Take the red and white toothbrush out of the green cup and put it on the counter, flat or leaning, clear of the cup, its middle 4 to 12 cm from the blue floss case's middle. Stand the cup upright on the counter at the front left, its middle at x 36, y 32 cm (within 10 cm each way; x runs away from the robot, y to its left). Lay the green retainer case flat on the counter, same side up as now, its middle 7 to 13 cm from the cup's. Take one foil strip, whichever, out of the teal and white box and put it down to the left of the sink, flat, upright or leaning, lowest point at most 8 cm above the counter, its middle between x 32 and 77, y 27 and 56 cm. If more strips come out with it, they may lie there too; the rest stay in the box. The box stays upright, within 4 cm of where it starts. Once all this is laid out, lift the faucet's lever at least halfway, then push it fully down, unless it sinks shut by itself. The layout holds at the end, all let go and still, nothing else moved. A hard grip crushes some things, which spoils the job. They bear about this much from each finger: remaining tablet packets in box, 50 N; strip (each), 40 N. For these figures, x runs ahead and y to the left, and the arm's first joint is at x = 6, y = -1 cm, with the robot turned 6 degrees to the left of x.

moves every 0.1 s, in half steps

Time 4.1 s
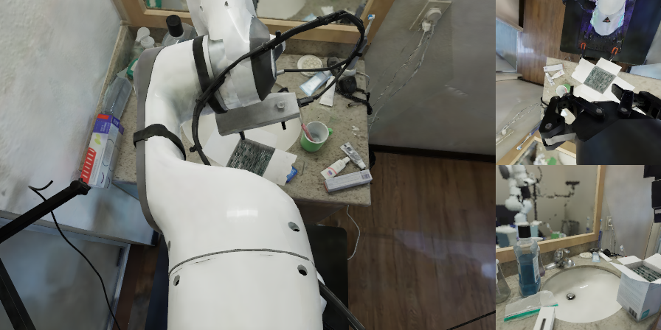C571 R511652321525596484404522483088e502572213

R511508508504494505462
R521516516507486510462
R540530527513476518465
R555540535518468523475
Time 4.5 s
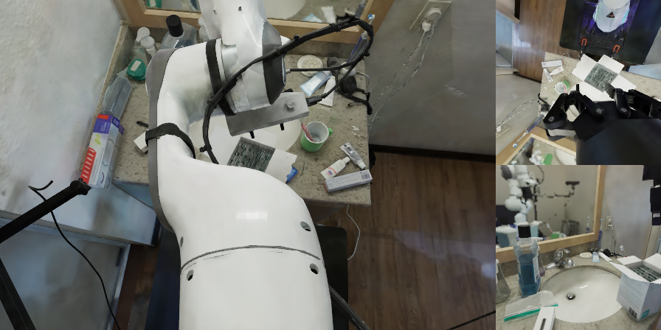C571 R514654324521597488404518478059e503572213

R565548537522462527486
R567548536525458528500
R565548537527456527500
R559548538527456529500
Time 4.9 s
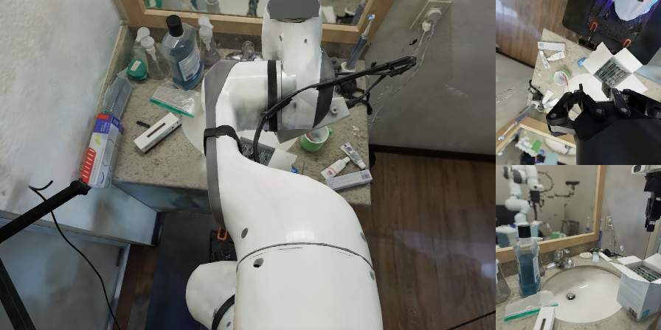C571 R525662331509600501408508461050e507573212

R552548539527456529500
R550548542527456532500
R549550545526456530500
R550554547526456530500
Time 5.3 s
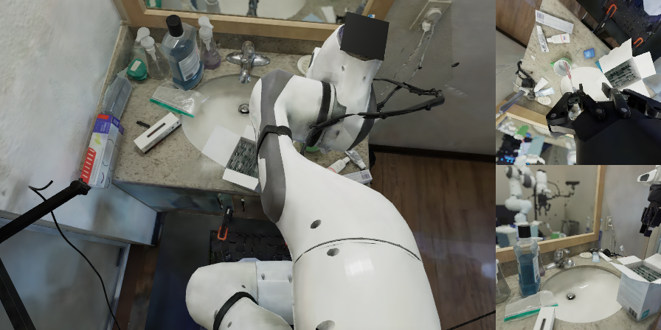C571 R534669336491599514418501443050e514573213

R551560549525456528500
R551562549525456528500
R551564549524458526500
R549558550522460523500
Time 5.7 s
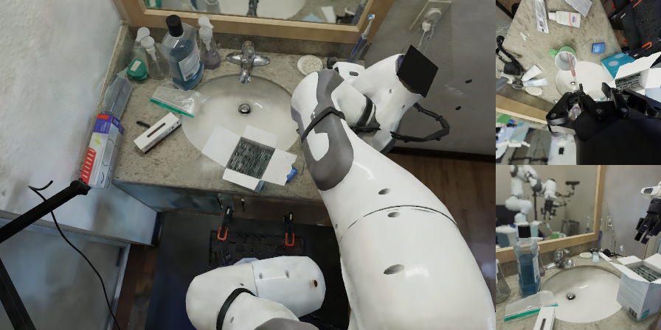C571 R540679340471593522432496427050e522572221

R542544544519470515500
R538536541516474510500
R534530537513478509500
R529526532512480507500
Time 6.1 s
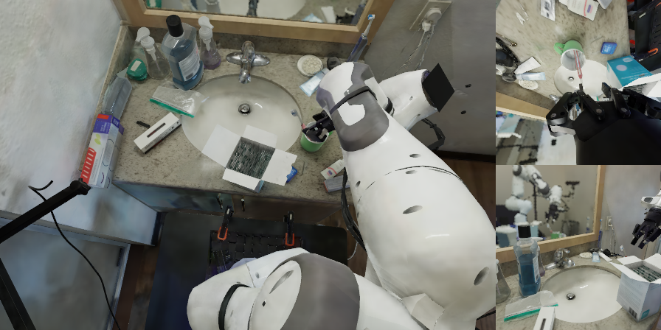C571 R545686344461588525442497419050e525571232

R527524527510482506500
R521518521507484505500
R518512518505484506500
R517508516504486505500
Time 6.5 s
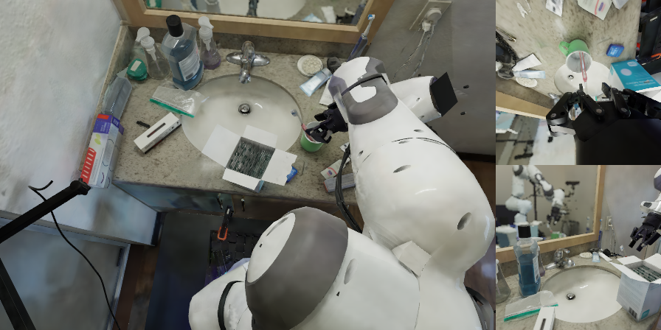C571 R547690346456586526447499415050e524571241

R516508514504486505500
R516508514504486505500
R515506513504488505500
R514502511503492501500
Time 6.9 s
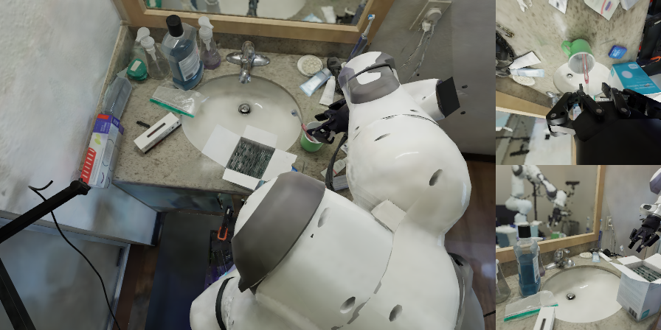C571 R548692347452584526451499413050e522570248

R512498510
R506492508
R502488508
R501488506
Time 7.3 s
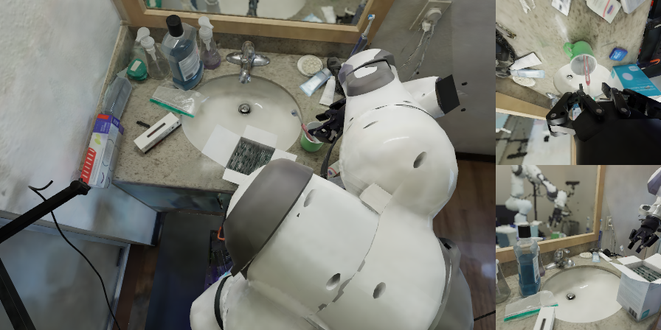C571 R549692348453585525452499412050e520570251

R503490505
R502494504
hold
hold
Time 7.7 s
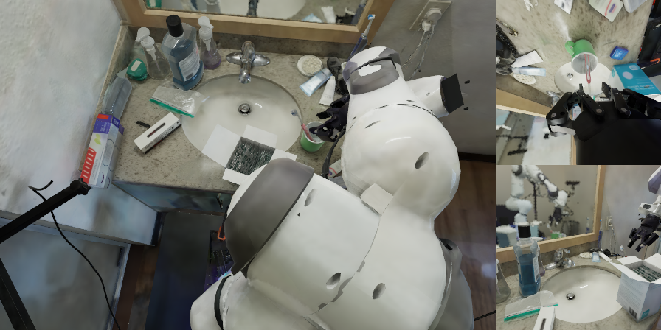C571 R550691348452584525453500412050e520570252

hold
hold
hold
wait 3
R491514504502498504500
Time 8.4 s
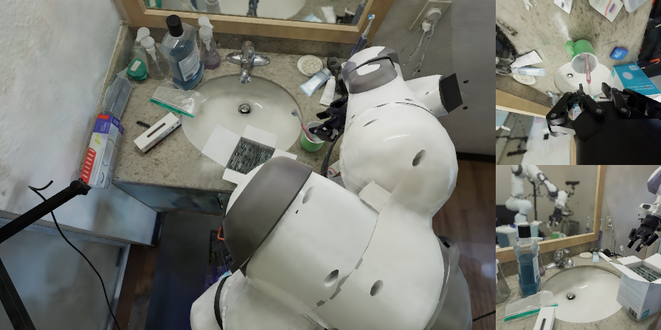C571 R549691349452584525453500412050e519571253

R484528508504496507500
R480542510504492507500
R487550509500492504500
R492550506498492501500
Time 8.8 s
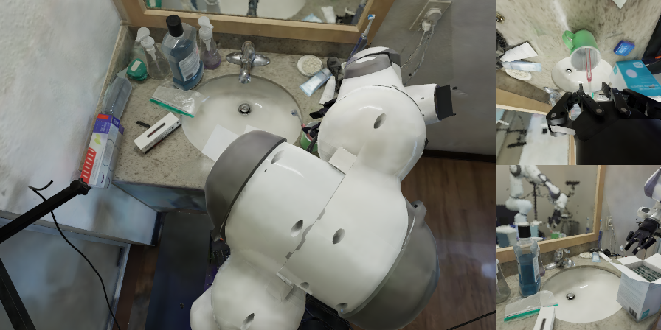C571 R545695350446580528455501411050e514572261

R495544504497494499500
R501532502
R501524502498496501500
R498520501500496504500
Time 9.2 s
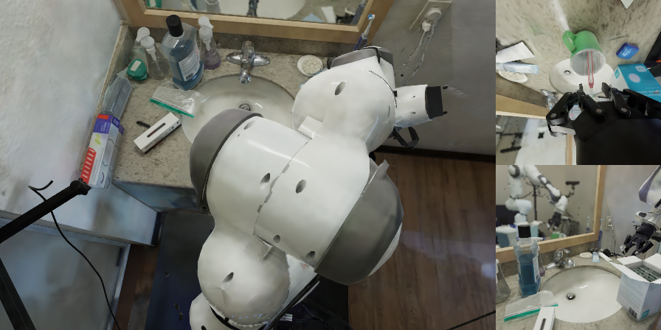C571 R544699351445580526458500409050e510574269

R498520501
R498522501500498504500
R496522502
R497518499
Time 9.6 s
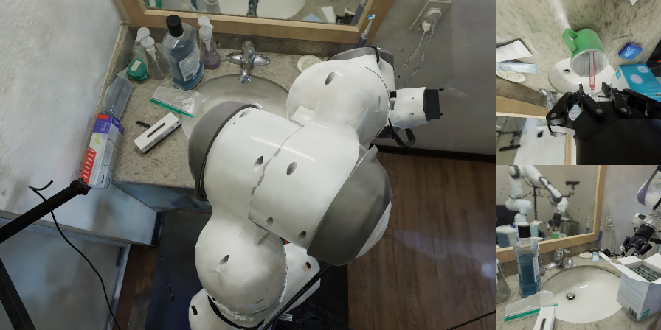C571 R543701352444579526459500409050e509575273

R499514498
R501508497
R503506496
R503504496499500503460
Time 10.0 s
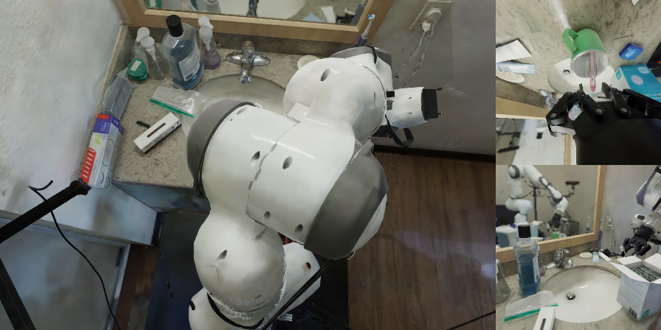C571 R542702352444579525459500409048e508576274

R503504496499500503460
R503504496501500502460
R501504497500500500467
R499502498500500500477
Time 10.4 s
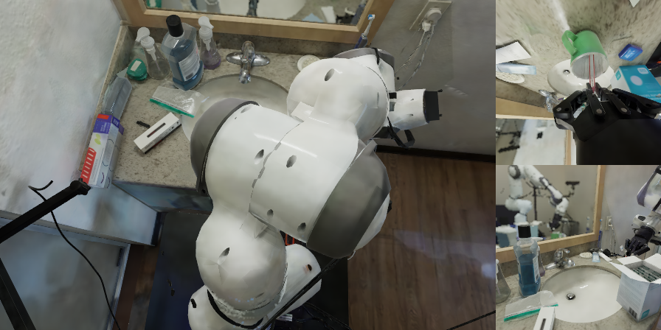C571 R543703352443578525459500409014e509576274

R498502501500500500487
R498502501500500500490
R500500500500500500490
R500500500500500500490
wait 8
R495478504497502499490
R489456510496506500490
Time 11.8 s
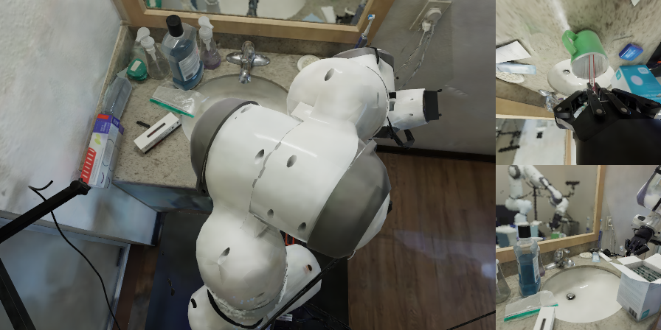C571 R543702352443578525459500409013e509576273

R478416519492514502490
R470380526490520503490
R477384518487532504490
R486400503486542507490
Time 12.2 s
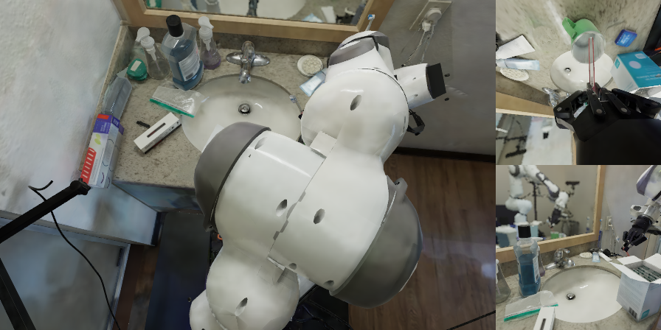C571 R541690356446581523452493413013e513572262

R497434481485548510490
R501466466483550511490
R502484459480550510490
R504494458479550508490
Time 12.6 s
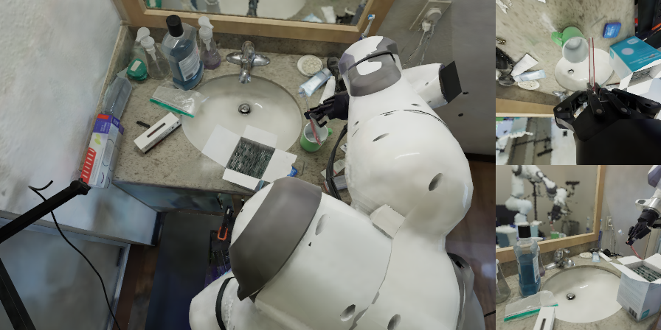C571 R544685352449582527433482428013e522570246

R506494462478550506490
R507494465478550504490
R509496464478550504490
R509498464478550504490
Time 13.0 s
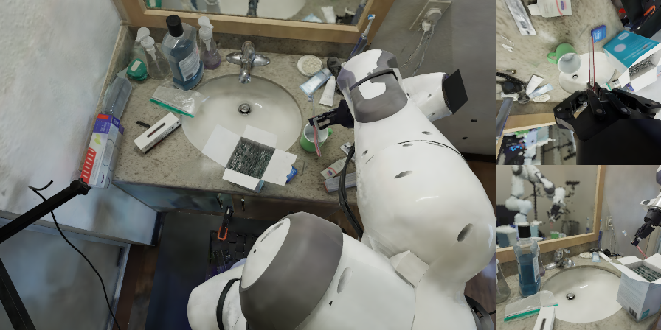C571 R547684346453584528419472449013e524570238

R509502464478550504490
R507506465478550504490
R507512468478550504490
R507516468477550502490
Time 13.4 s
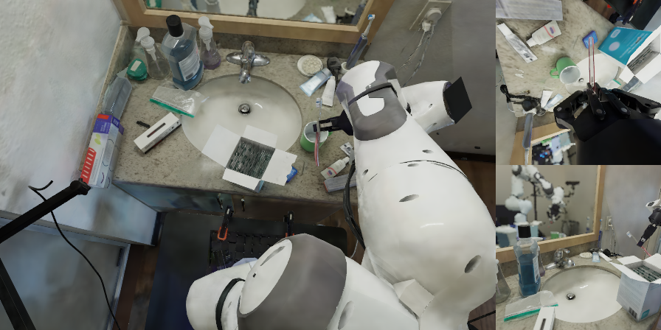C571 R550685341457586527411464473013e523570234

R507520468477550502490
R507522468477548502490
R507522468477548502490
R507522468477550502490
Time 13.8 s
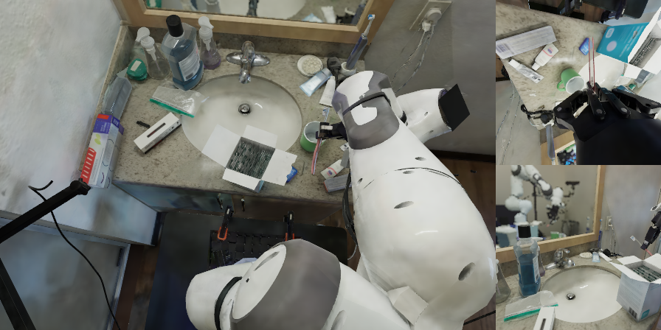C571 R552689336461589525408460499013e521570232

R507522470476550501490
R507522470476550501490
R507526470474550502490
R507528470474550502490
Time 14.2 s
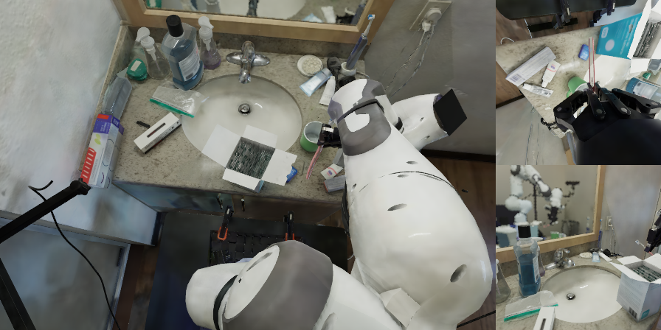C571 R553692332464591523413459526013e520570233

R508554476476548501490
R508578480476546501490
R505576487479536499490
R503588492484530499490
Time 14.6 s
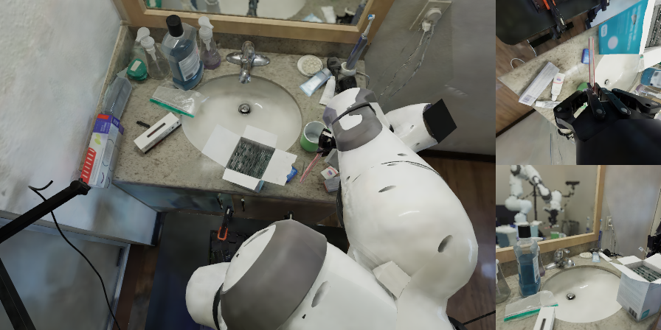C571 R554700329466592520421461547013e519569238

R502592499486526498490
R500588504488522497490
R502586504489514496490
R505576502493508495490
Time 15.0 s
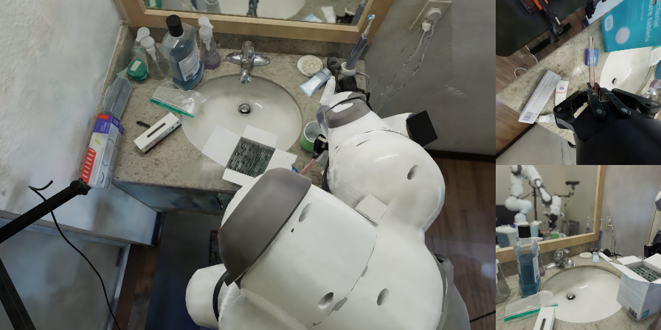C571 R553711328467592518427462557013e518570250

R510566502495504494490
R512552503496504493490
R512534505499502494490
R510526506499500494490
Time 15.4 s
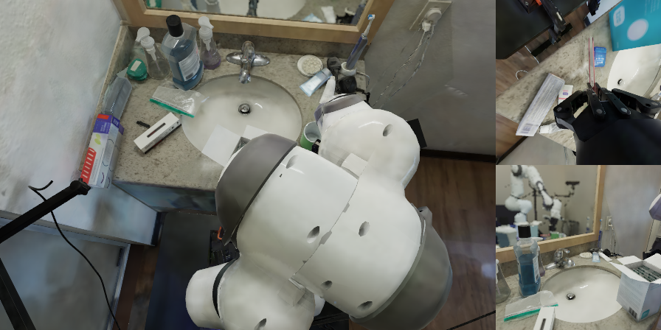C571 R553718328467593517428464559013e517572259

R508522507
R506522508
R506524508
R507526505499500494490
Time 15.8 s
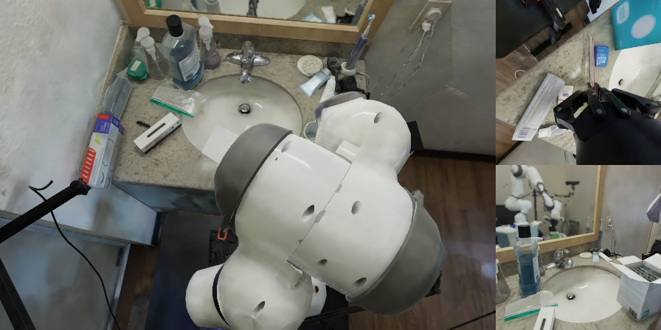C571 R553721328467593517428463559013e517573263

R509526505499500494490
R510522502499500494490
R510514502499500494490
R510508502501502493490
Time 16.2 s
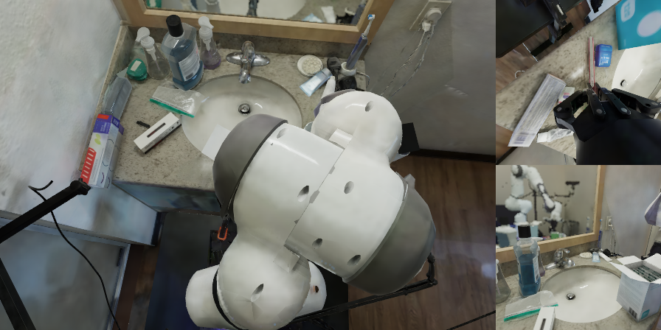C571 R553724328467593516428464559013e516574266

R511504504502502495490
R508502503
R508502503
R507502501
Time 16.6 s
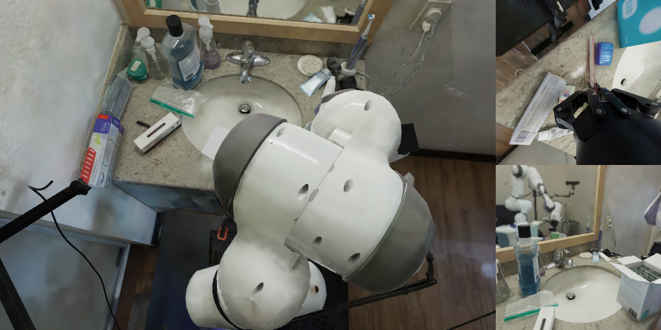C571 R554724329468593517428464559013e516574267

R503502501
hold
hold
hold
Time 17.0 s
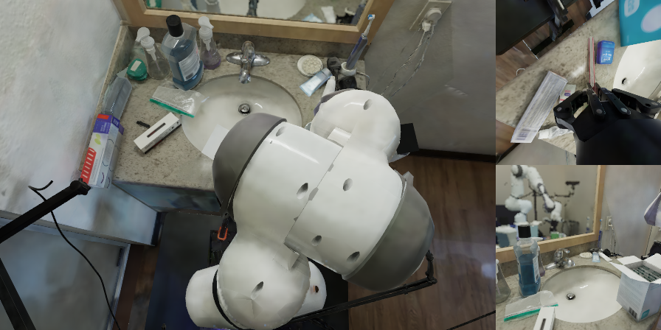C571 R554724329469593518427465559013e516574267

hold
hold
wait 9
R502500499500500500519
R502500499500500500519
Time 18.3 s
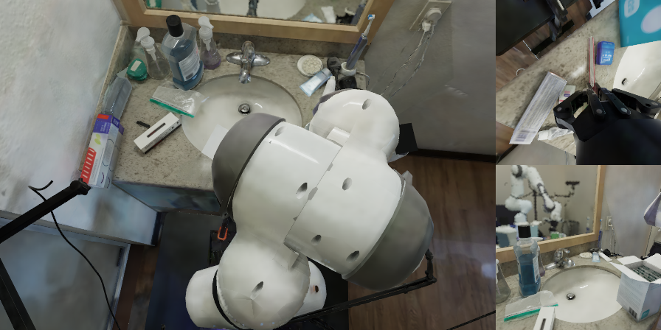C571 R554724329469594517427465559018e516574267

R502500499500500500519
R502498499500500500509
hold
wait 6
R500478500
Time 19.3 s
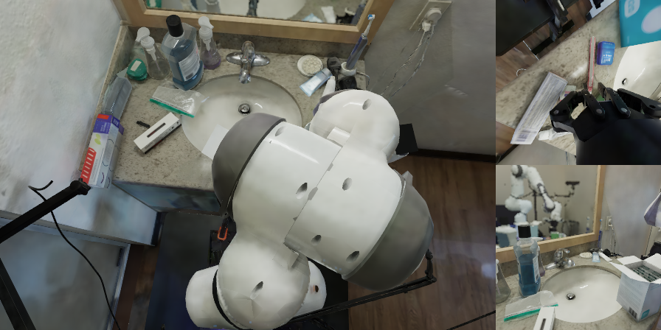C571 R554724329469594517427465559032e516574266

R500456500
R499418503499500498500
R493386504499500498500
R487362504498496492540
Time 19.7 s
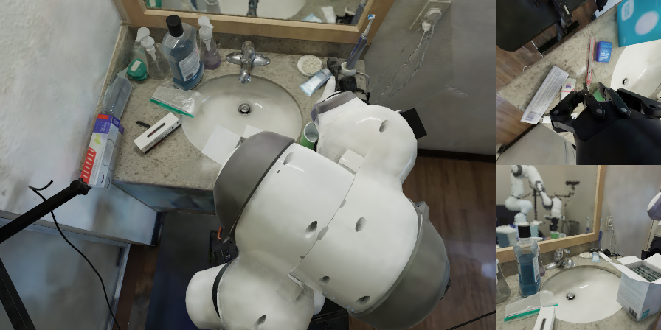C571 R557715329474596513423471557033e517571257

R478350500496492487540
R472388516492488479540
R472432529490486476540
R476472523489490481534
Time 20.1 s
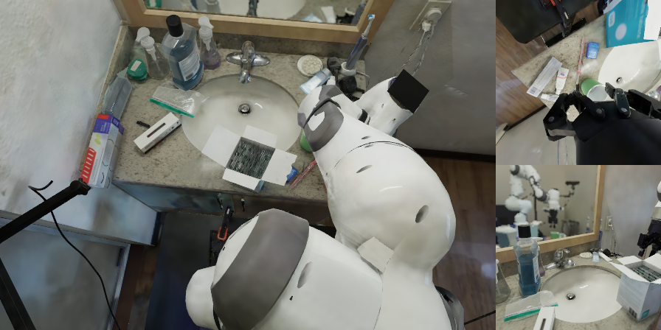C571 R554699334484598511416480550069e518569240

R484506521485492483524
R494520521485494483514
R503522525485496483505
R507522528488498484500
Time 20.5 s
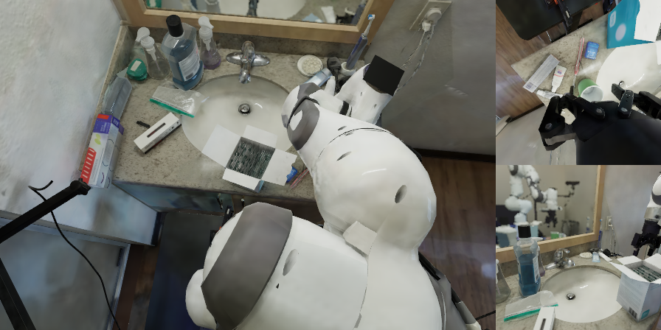C571 R551700337490599506412488546088e516569243

R510518529489498486500
R509516527489498487500
R510514524491500487500
R508514525492500488500
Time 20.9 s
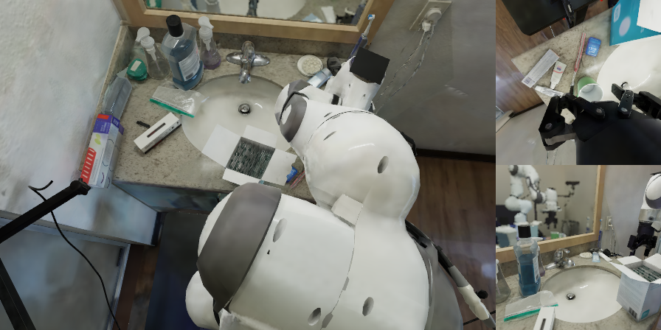C571 R551702340495600503410494544088e515569248

R507514523492500488500
R507512519493500490500
R507510514494502492500
R509508509495504494500
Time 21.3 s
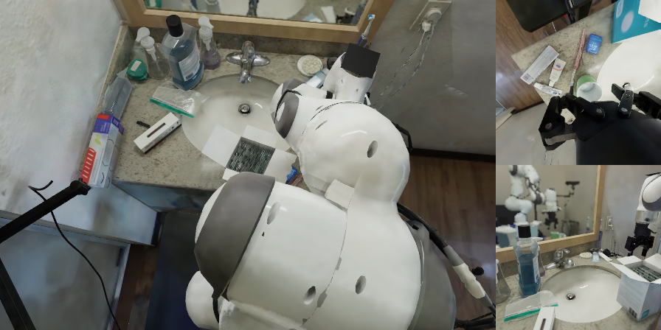C571 R551703342498600502410497542088e515569251

R508506507496504495500
R507504505496504495500
R507504505496504495500
R506504504496504497500
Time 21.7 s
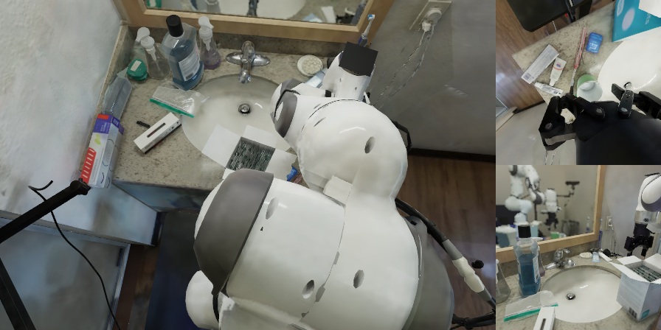C571 R551703342499600501410499543088e515570252

R505504502
R504502500
R503500496
R503498496
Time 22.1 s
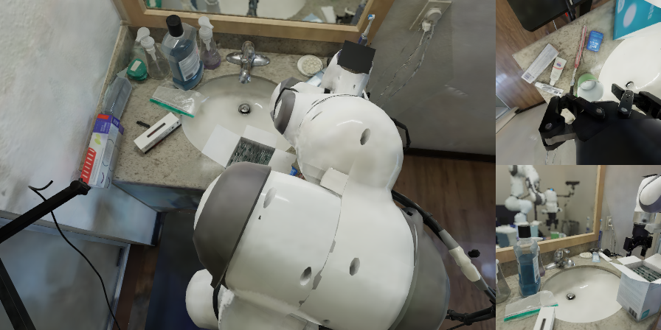C571 R552704343500600500410500544088e514570253

R500498496
R500498496
R498498496
R496498497
R496498497
R496498497
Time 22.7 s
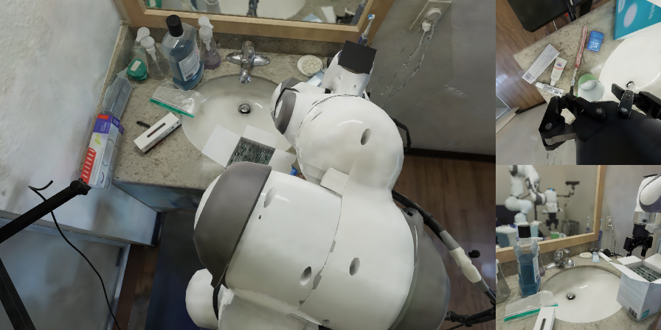C571 R552704343500600500410500545088e514570253

R498498496
R499496498
R499496498
hold
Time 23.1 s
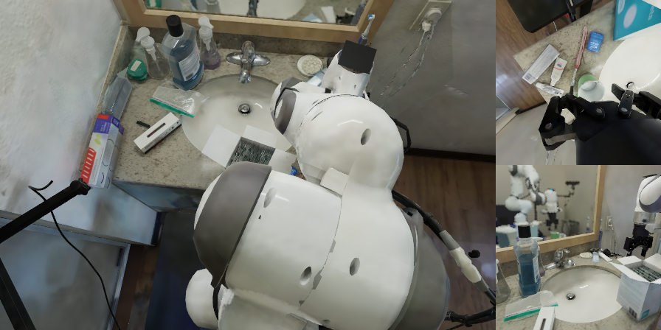C571 R552704343500600500410500545088e514570253

hold
hold
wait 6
R497516499
R493530499
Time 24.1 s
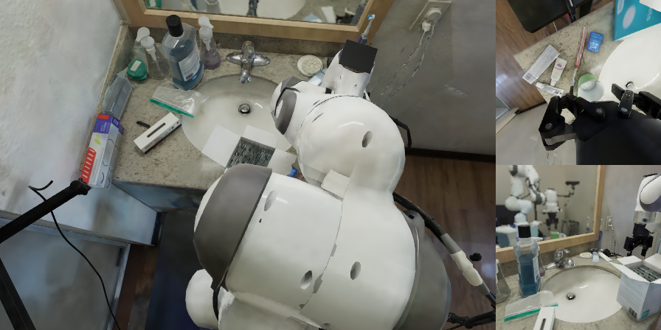C571 R552703342500600500410500544088e514570253

R494546501
R497556508
R500548513
R507544523
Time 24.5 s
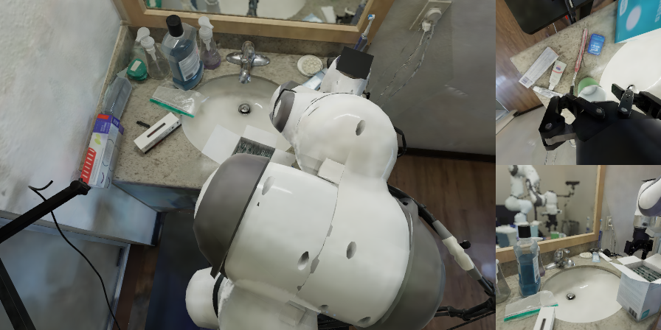C571 R551708341499600498410500544088e514570256

R510538529
R512532534
R514526533
R515520535
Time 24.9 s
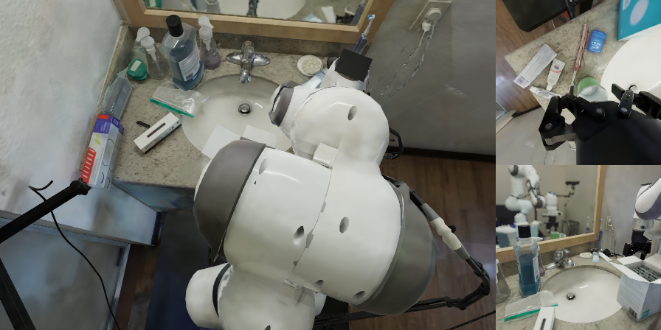C571 R551711342498600498410499544088e514571260

R516518537
R516516537
R517518539
R517518534
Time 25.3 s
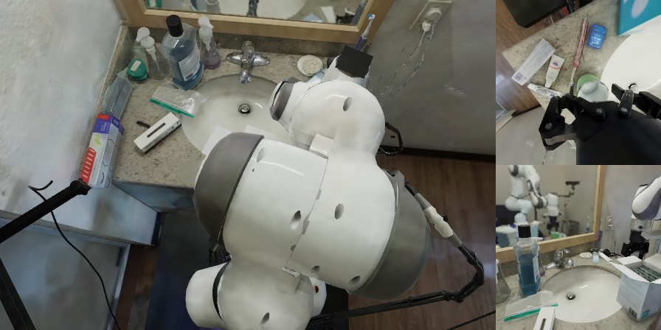C571 R552711345498600499410499544088e513572263

R514518529
R511516523
R510514520
R510512520
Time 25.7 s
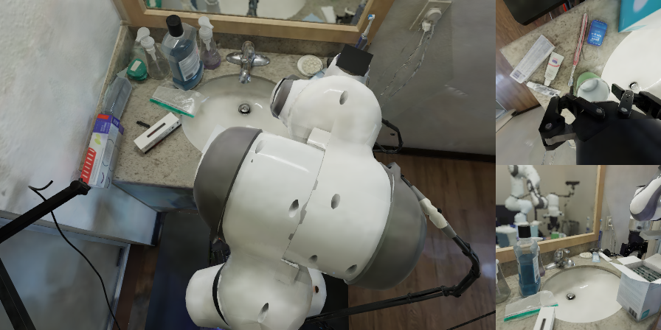C571 R553712347499600499410499544088e513573265

R508512516
R508510512
R504506507499500498476
R501502502500500500476
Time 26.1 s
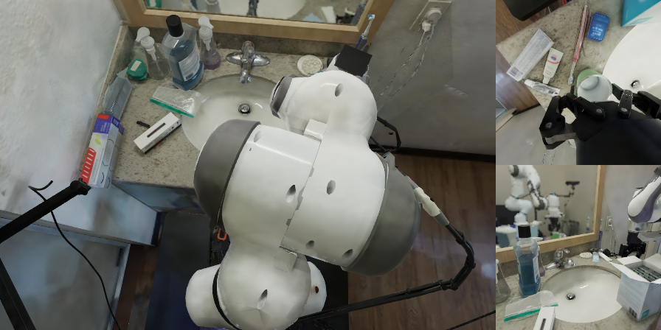C571 R554714349500600500410500544081e513574267

R500498500500500500479
R498492496500500500487
R497492495500500500487
R497492495500500500487
R497492495
R497492495
R497492495
R497492495
R497492495
R497492495
R497492495
